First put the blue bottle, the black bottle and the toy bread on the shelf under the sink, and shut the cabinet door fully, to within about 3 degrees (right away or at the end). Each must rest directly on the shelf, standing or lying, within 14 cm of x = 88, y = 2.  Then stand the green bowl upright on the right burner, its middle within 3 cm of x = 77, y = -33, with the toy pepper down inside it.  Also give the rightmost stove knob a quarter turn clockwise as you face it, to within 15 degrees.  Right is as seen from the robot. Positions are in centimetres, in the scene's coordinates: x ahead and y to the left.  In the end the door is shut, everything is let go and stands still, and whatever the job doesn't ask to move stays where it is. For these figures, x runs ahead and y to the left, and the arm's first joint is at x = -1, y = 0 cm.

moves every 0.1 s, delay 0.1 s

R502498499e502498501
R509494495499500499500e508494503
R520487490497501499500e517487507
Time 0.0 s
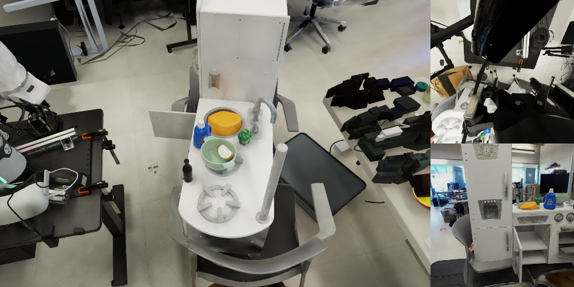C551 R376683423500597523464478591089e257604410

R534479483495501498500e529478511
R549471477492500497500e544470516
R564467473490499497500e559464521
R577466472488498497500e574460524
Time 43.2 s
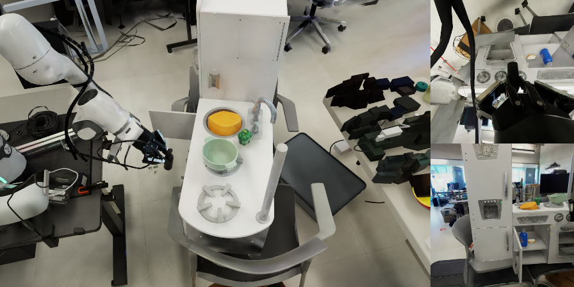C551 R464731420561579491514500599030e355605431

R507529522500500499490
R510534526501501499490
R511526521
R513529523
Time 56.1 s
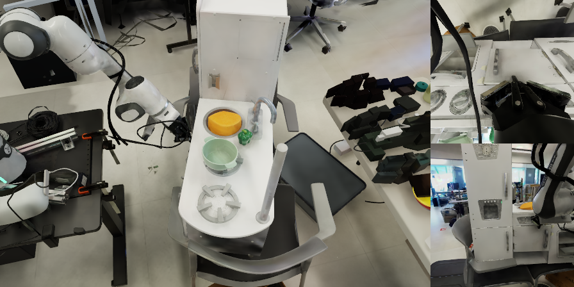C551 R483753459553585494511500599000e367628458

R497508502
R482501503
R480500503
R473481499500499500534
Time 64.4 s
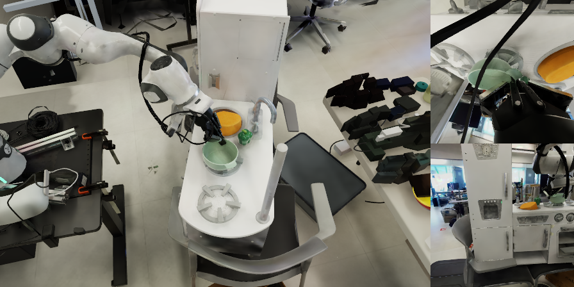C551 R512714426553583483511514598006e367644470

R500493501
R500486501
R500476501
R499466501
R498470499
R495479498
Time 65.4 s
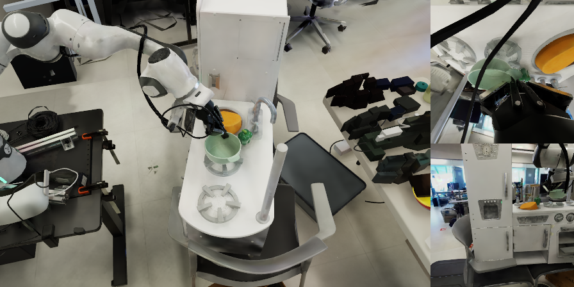C551 R514706427555582484510512599006e366640469

R493497498499501503494
R495496499
R496497501
R497499502
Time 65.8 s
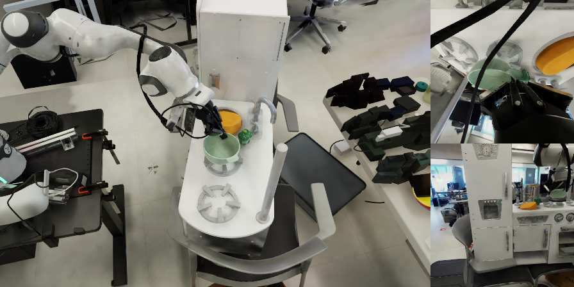C551 R513705426553583484509513599006e366640469

R497501501
R498502499
R498502498
R499501498
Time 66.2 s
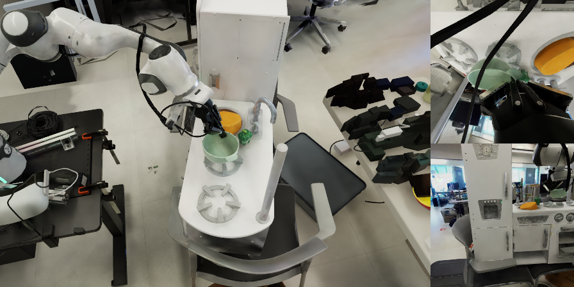C551 R512705427553583483510513599006e366640470

hold
hold
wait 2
R501500485
R501500470
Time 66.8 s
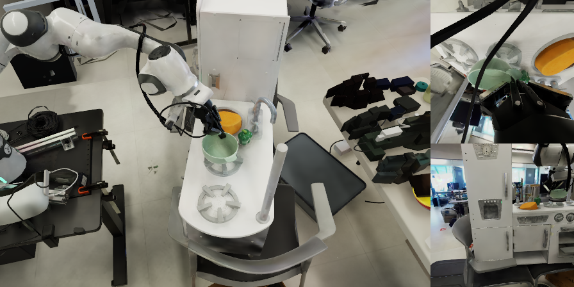C551 R512706426552584483510513599006e366640470

R501500471
R502500463502498499494
R503499461503498499494
R503499459504497498494
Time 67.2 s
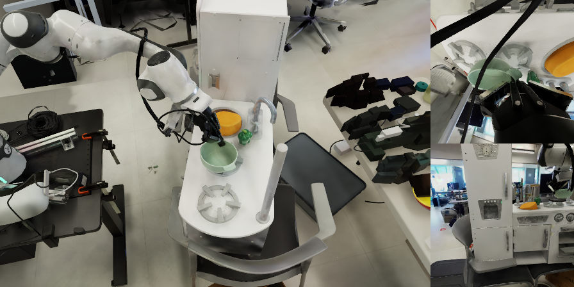C551 R511706417551584481512515598006e367640467

R503500457504497498494
R503501457505496498494
R503501460505496498494
R504501464505496498494
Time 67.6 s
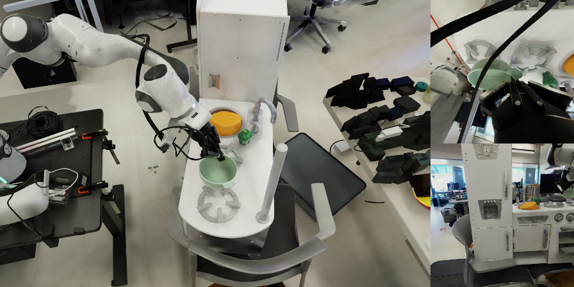C551 R510706402551584481513514598006e371639462

R506501471505496498494
R507501478505496498494
R509500490505496498494
R510504495504496498494
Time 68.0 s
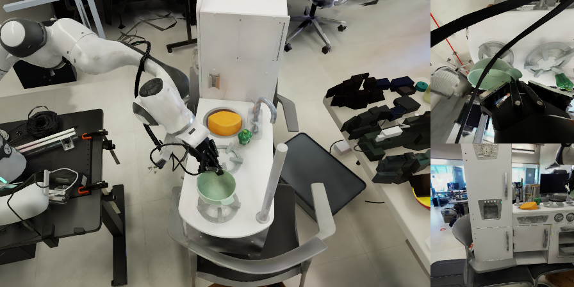C551 R509707390551584482513513598006e373638456

R510506499504496498494
R510509499504496498494
R510507499504496498494
R511507499503497498494
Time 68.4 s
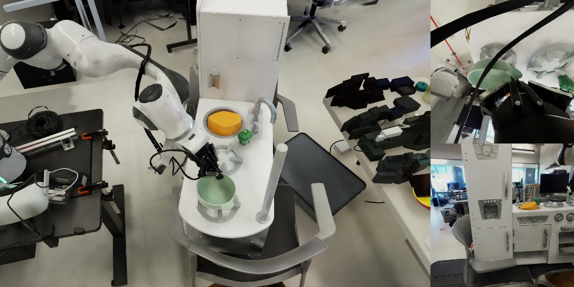C551 R509709388551585483513512599006e374638454

R511507500503497497494
R511508501502497497494
R511509501502497497494
R511508500501497497494
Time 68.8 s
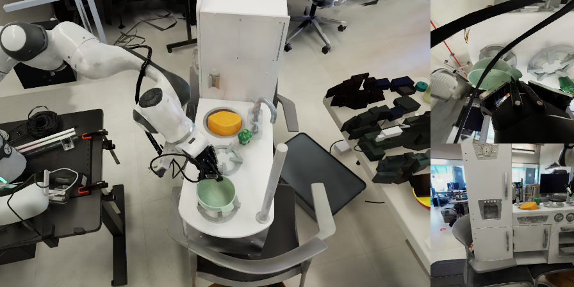C551 R509712388551585485512510599006e374638453

R511505499501497497494
R511503498501498497494
R511502498500498497494
R511502498500498497494
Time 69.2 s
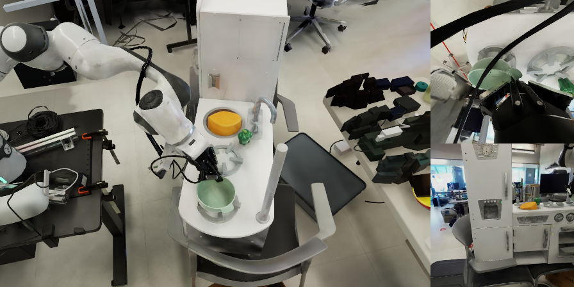C551 R509713388551585486512510599006e375638453

R511502498500498497494
R510502498500498497494
R508502498
R505502499
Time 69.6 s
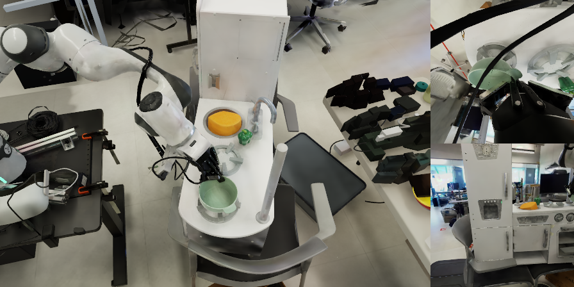C551 R511713388553584487510509599006e375639452

R502501500
hold
R499501501
R499501501
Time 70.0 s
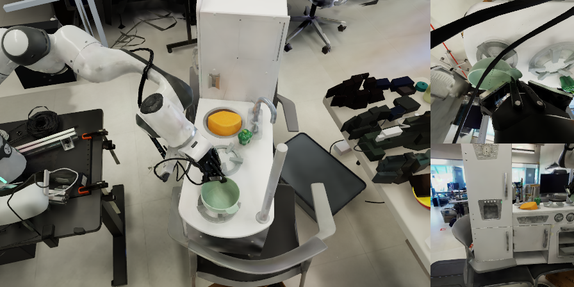C551 R512713388554583487510509599006e376640451

R499501501
R499501501
R499501501
R499501501
R499501501
R499501501
R499501501501500501526
R499501501501500501526
R499501501500500501525
R499499500500500501516
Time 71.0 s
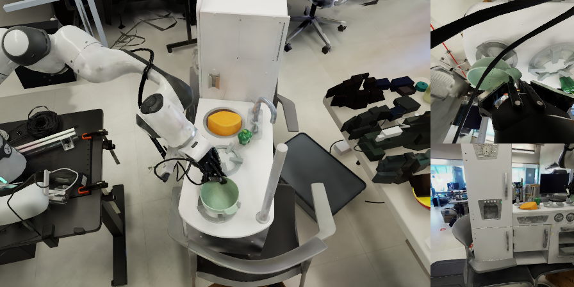C551 R512714388553584487510509599020e376640451

R498482500500500500508
R497467501
R498456512501499500540
R498452523502499500540
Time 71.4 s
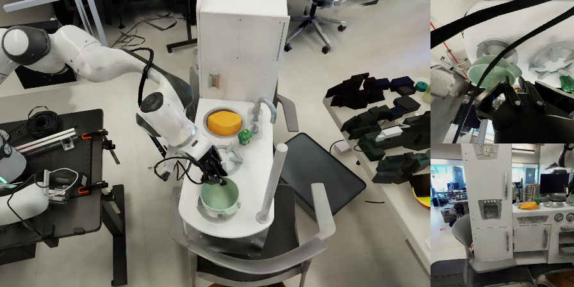C551 R512711388554583487509510599033e376639452

R501463537503498501537
R503476544504497501528
R505488547503496501520
R506495546503496501511
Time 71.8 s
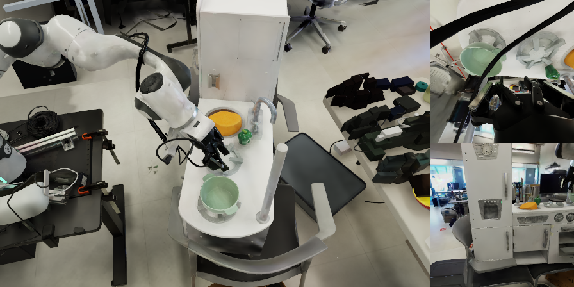C551 R514701398556583491506507600065e373635454

R507497545503496501500
R509497546503496501500
R506497531502498501500
R507497531502498501500
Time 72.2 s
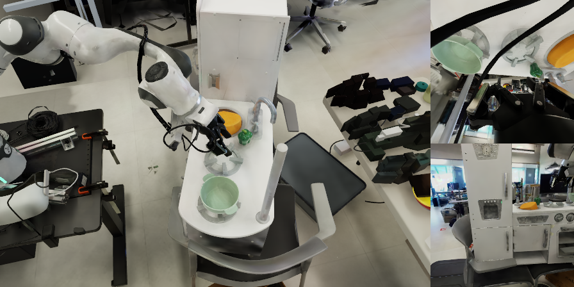C551 R517700413556583496500504600072e371636457

R508498533502498501500
R509498537502497500500
R508499530
R507499526500498501500
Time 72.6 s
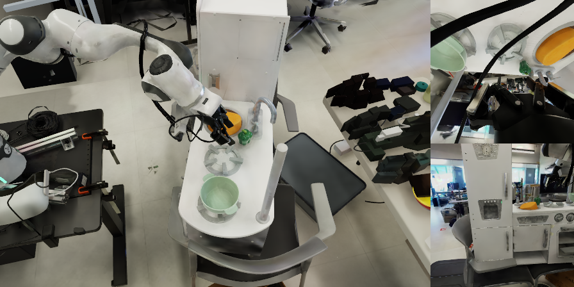C551 R519700423557582501497502600072e371636459

R507499521500499501500
R506499519
R505500517500499501500
R504500514
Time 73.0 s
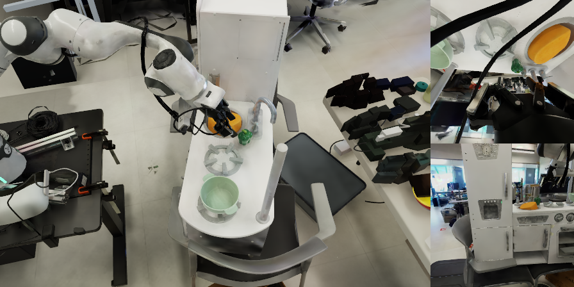C551 R522700431557582503494501600072e371637460

R503500511
R502499509500500501500
R502499508
R502499508
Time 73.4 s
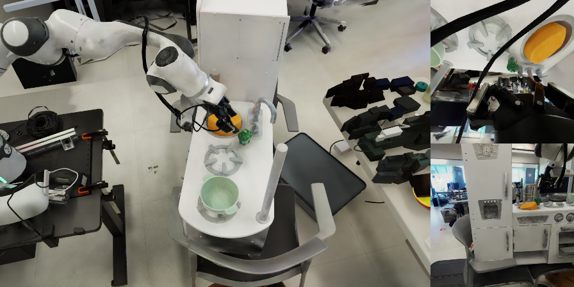C551 R523700435558582504493500600072e371638460

R502500509500500501500
R501500506
R500500503
hold
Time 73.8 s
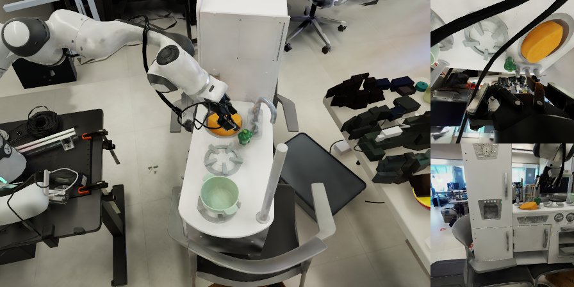C551 R523700437558582505492500600072e371639460

hold
hold
hold
hold
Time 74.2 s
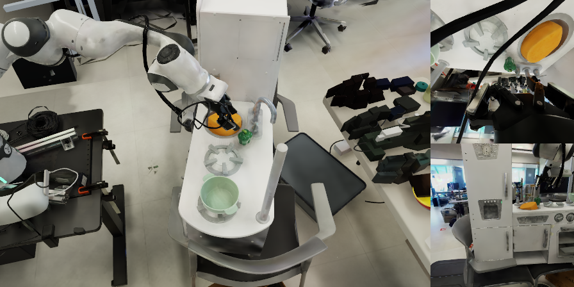C551 R523700438557582504492500600072e371639460

hold
hold
R507513499
R513526500
R514526500
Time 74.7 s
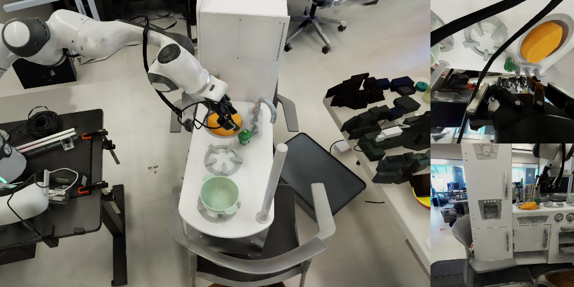C551 R523701438557582504493500600072e372640460

R518534500
R522537501
R523535502
R523532502
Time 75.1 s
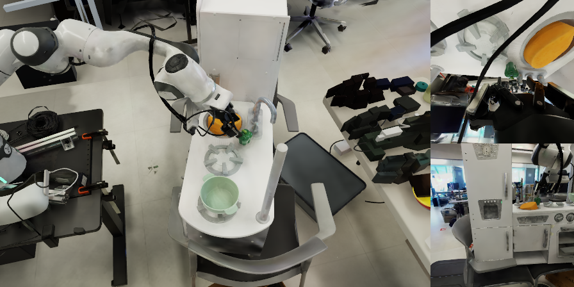C551 R526710437555584504492500600072e376646457

R522528502500500497500
R521524502500500496500
R517515503500500496500
R513508503501500496500
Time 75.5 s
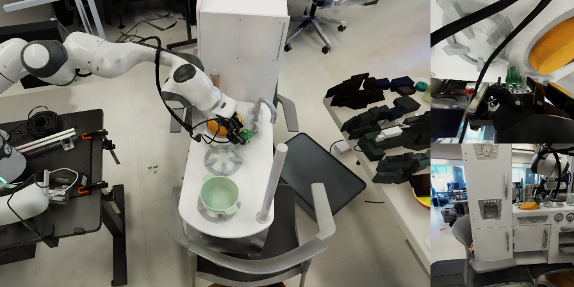C551 R530719437554584504492501600072e379653453

R510503503501500496460
R508500503501500496460
R507499503501500496460
R506500502501500497460
